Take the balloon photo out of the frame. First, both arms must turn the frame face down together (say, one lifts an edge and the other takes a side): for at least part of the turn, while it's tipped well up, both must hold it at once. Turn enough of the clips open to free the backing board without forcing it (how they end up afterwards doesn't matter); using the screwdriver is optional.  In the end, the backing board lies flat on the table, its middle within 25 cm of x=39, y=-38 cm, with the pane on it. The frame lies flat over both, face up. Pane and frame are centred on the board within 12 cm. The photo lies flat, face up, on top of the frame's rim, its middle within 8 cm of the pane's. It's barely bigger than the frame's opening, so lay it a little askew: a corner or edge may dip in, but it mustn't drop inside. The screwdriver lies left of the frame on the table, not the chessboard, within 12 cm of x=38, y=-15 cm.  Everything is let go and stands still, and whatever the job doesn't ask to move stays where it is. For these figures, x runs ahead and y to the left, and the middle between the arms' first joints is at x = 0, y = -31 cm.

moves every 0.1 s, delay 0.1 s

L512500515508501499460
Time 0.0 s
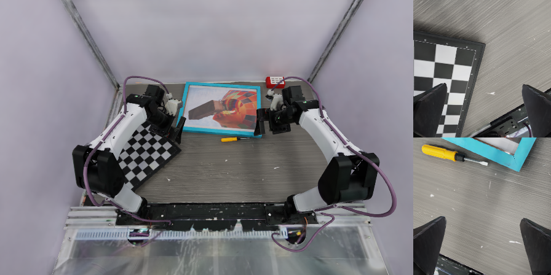C561 R557682356464586536593528525090 L458682349533593517585478453084

L525499530515502498460
L552506531518511499460
L576513526517519499482
L589521518515527500487
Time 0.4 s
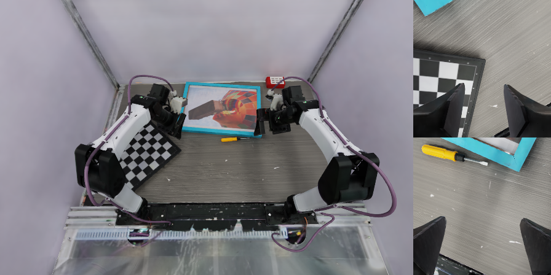C561 R557682356464586536593528525090 L472685354536590523578484439036

L590523516514530500500
L585520518515535500500
L585516520516540499500
L580516519514544498500
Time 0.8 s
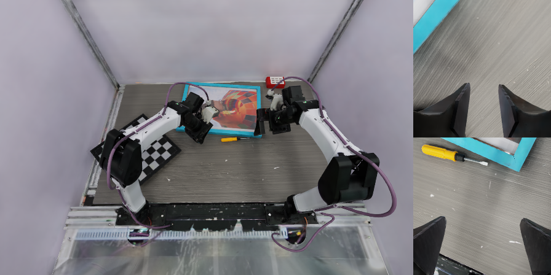C561 R557682356464586536593528525090 L497696356540590516553491416034

L574519515511547498500
L561516516509542496500
L549512517507537495500
L534503514505527495500
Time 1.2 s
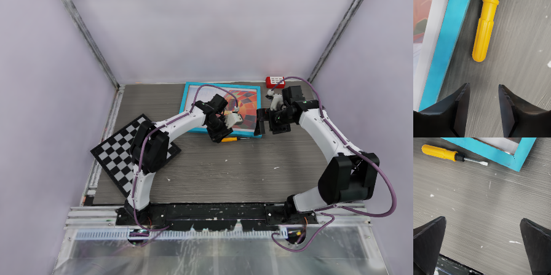C561 R557682356464586536593528525090 L513705363544589507520498402034

L526497512504519494500
L517493503502513495500
L512492499501509496500
L510492498500507496500
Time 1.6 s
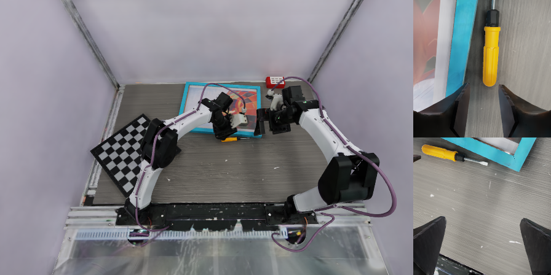C561 R557682356464586536593528525090 L516705365546589505510500401034

L510493498500505497500
L509494498500504497500
L509494498500504497500
L508495498500504497500
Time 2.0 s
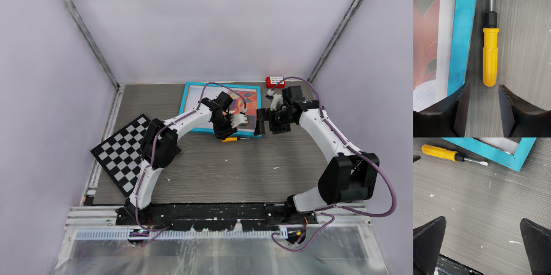C561 R557682356464586536593528525090 L517704365548588504508500400034

L506497498500503498500
L504499497
L502500497
L502501498
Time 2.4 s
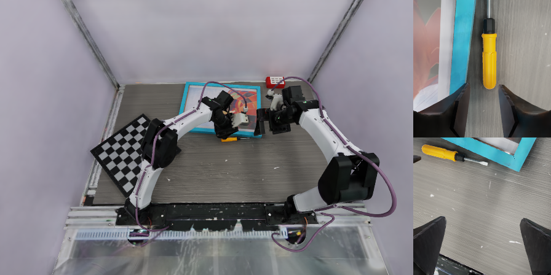C561 R557682356464586536593528525090 L519703365549587503506500400034

hold
hold
hold
hold
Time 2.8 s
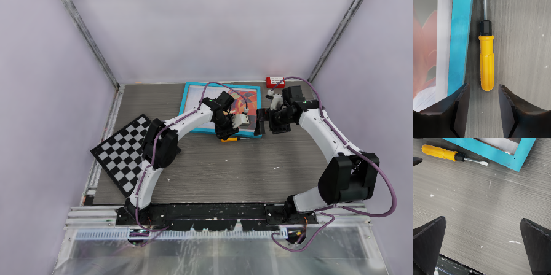C561 R557682356464586536593528525090 L519704364549587502505500400034

hold
L513499503502499497500
L527498506505498495500
L525509505504498495500
L519519504503498497500
L504528501500497500500
L492536497497496503500
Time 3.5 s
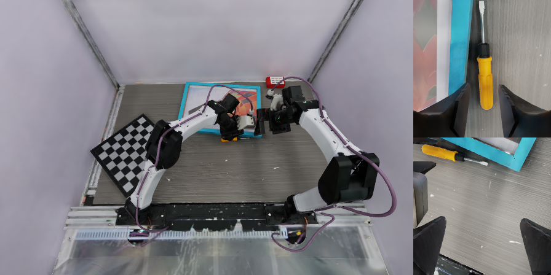C561 R557682356464586536593528525090 L526707364552585504503502400034

L489532496496496504500
L491522498498496503500
L495511502500496501500
L496507503500496501500
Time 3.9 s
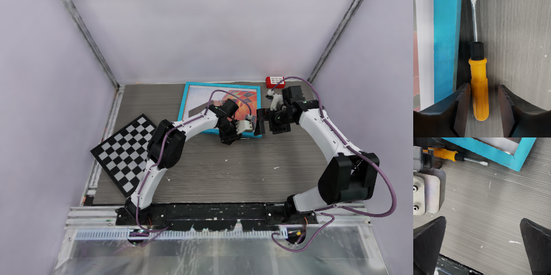C561 R557682356464586536593528525090 L524712363550587501504499400034

L495508502500496501500
L495508502500496501500
L494507501500497502466
L494506501500498502466
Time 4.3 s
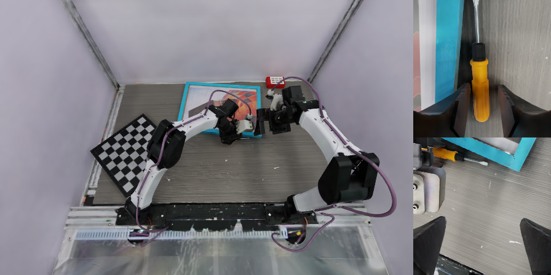C561 R557682356464586536593528525090 L525712363551586502505499400022

L491507498498498504478
L488507495497498505482
L491498497499499504482
L494488498500499502482
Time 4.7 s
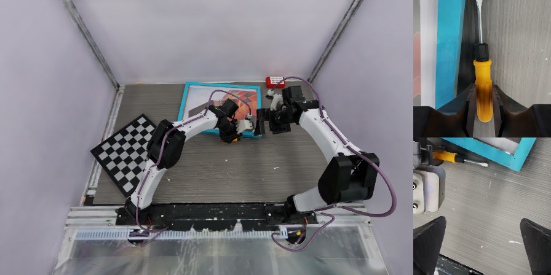C561 R557682356464586536593528525090 L525712363551586502506499400018

L494489498
L493489499
L493489499
L493489498
L493489498
L493490498
L494490499
L495490499
L498490501
L501490502
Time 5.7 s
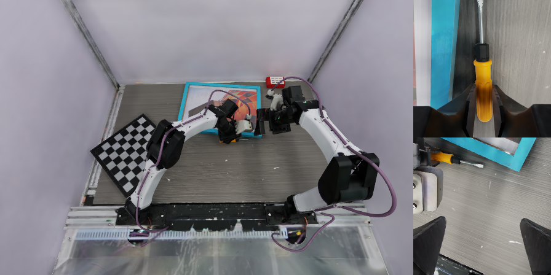C561 R557682356464586536593528525090 L522712361547588501506498400018

L504491504502500497490
L506491505503500497490
L507492505503500497490
L506494505502500497490
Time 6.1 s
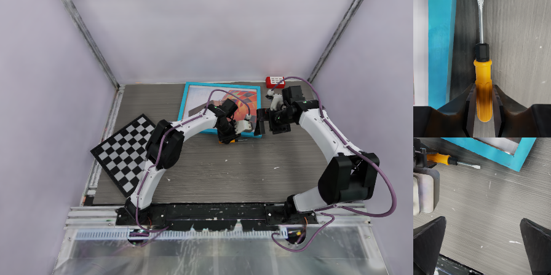C561 R557682356464586536593528525090 L522711361547588501507498400018

L506496505502500497490
L505497505502500497490
L505498503
L504498502
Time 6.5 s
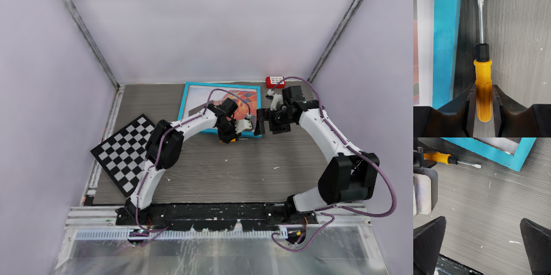C561 R557682356464586536593528525090 L523710362548587503507499400018

L502499501
hold
hold
hold
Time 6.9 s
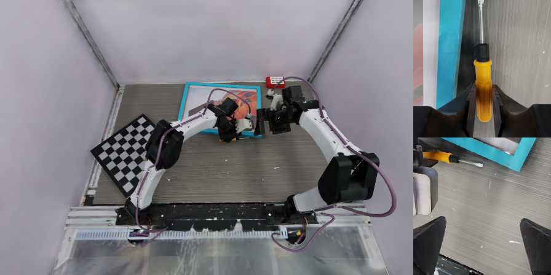C561 R557682356464586536593528525090 L523710363549587504507500400018

L491480504499487500490
L481460510498474499490
R500499504502500500500 L466450508498460500490
R499497508504500500500 L451452505497451502490
R488496518509496501460 L437468500495445504490
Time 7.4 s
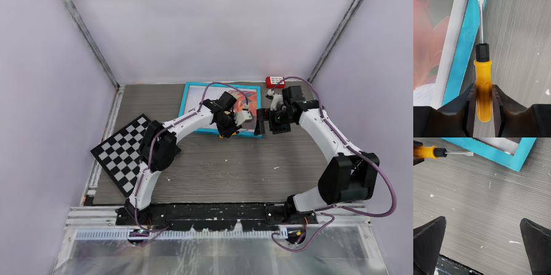C561 R557682357464586537593528525090 L519693365551584518533500406018

R477495527513492501460 L432485499493442506490
R450501532515480501467 L427498500492441507490
R427508533515470501493 L425502503493440507490
R414512533516461500500 L420504502493440507490
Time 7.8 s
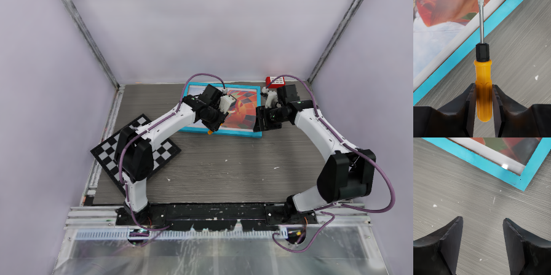C561 R543686363458583537586525544046 L499682365534585540580496440018

R410509534519456502500 L418503502494439507490
R415506532521453504500 L417505502495440507490
R419506528522450505500 L417509502495440507490
R431508523521450505500 L417514501494440507490
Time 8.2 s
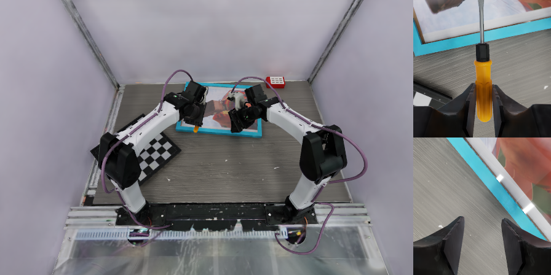C561 R522693370446579527564518575045 L481678367513586550599494485018

R441509518520450505500 L418517500494439507490
R457506514517457506500 L421520500494441507490
R468504511515463506500 L425520500494443508490
R479499504511473506500 L438519510497454507490
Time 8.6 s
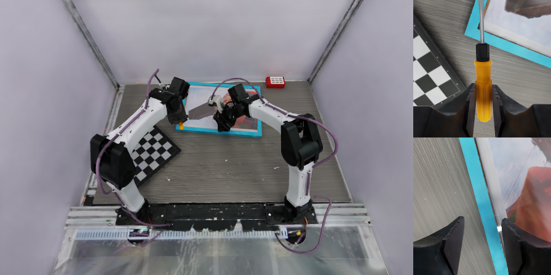C561 R509699376436575515529505596045 L460679370486588546591493540018

R484497501507480506500 L450517521499463506490
R488494499504487505500 L459521518498476507490
R489492499502491505500 L463526508494484508490
R491492499501494504500 L471525498493491509490
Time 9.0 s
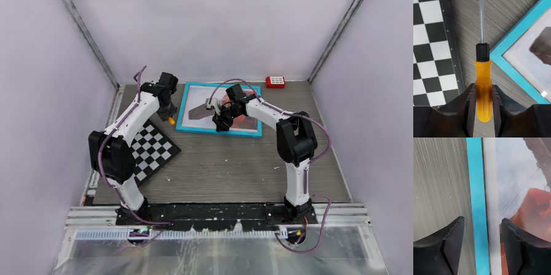C561 R507700377433573511516500599045 L449678375475587543576490565018

R492492498500495504500 L479523496493494509490
R492492498500496504500 L485523495492496509490
R492492498499496504500 L486523494492497509490
R493494498499497503500 L486523494492497509490
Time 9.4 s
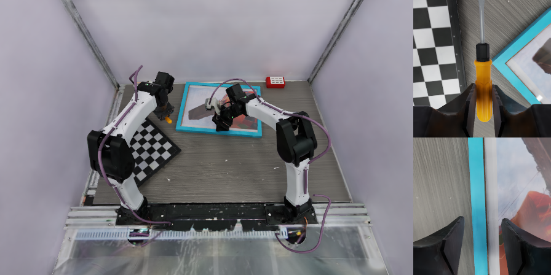C561 R506699377432572510514500599045 L447678376474587542574490567018

R495496498499497502500 L486523494492498509490
R498500497 L488521494492498508490
R499502497 L490515494494499506490
L493508495497499504490
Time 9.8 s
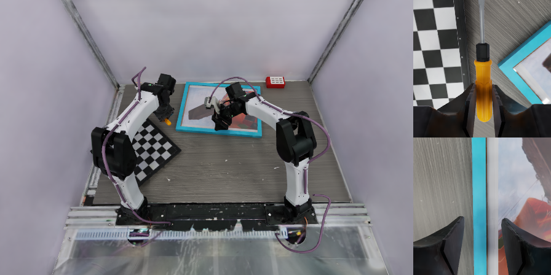C561 R505698376430571507511501599045 L445684375468587537573498568018

L496502496
L498500498
hold
hold
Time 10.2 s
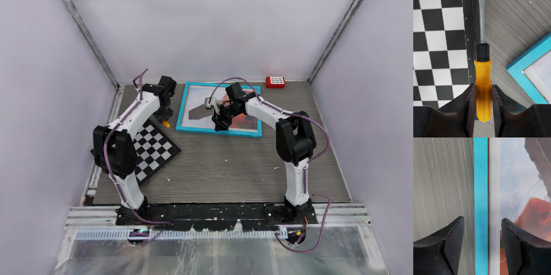C561 R505698376430571507511501599045 L444685374465587535573501569018

L501498500
L501498500
L501498500
L501498501
L501497501
L501497501
L501497501
R498509503503500501500 L501497501
R496518506505500502500 L501497501
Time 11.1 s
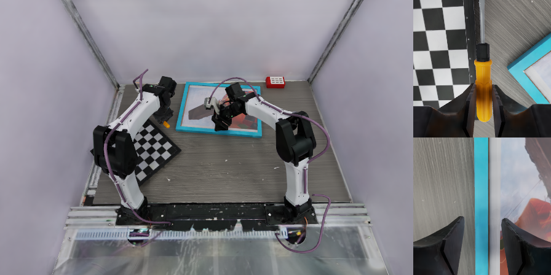C561 R504698377429570508511500599045 L444685374465587535573502569018

R498526502503500501500 L501497501
R502534496499500499500 L501497501
R503529494 L501498501
R504521495
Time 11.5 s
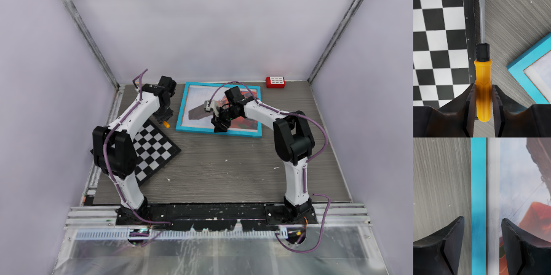C561 R504706376429570507511500599045 L444684374465587536573501569018

R503513497
R502508498
R502507498
R503507497
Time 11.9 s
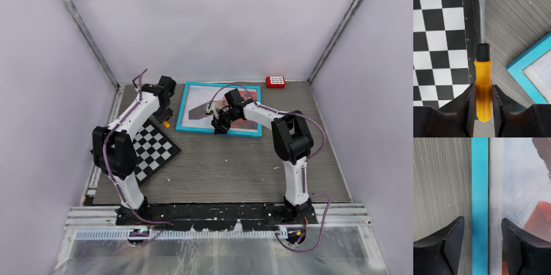C561 R504706376429570508511499599045 L444684374465587536573501569018

R503508496
R503506496
R502503499
R502502499
